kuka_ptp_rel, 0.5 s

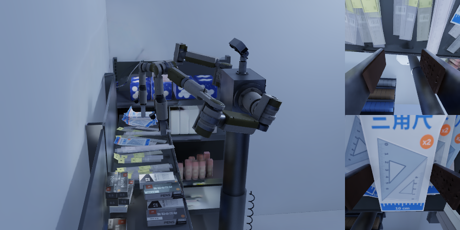R joints 9 54 -88 -83 -95 -127, 531 -305 52, 1 0 -100, 0 -100 0, 80. L joints -23 58 -93 -115 101 -68, 450 243 153, -7 -3 -100, 8 -100 2, 50. Camera 566 1774 793, -10 -93 -34, -99 11 0

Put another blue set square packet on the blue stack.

R: PTP_REL {A1 -1.10, A2 -0.19, A3 -0.32, A4 -0.87, A5 0.73, A6 0.00}
R: GRIP(75.5)
L: GRIP(49.1)
